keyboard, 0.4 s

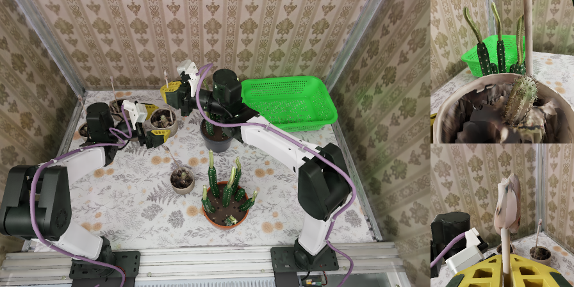R -132 487 480, -95 0 30, 29 12 95, 3. L -158 616 472, 91 10 39, 39 2 -92, 84. Camera 840, 1 84 54, 100 -2 0

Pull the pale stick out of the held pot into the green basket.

R> d1 r26 w1 x3 L> a1 x11
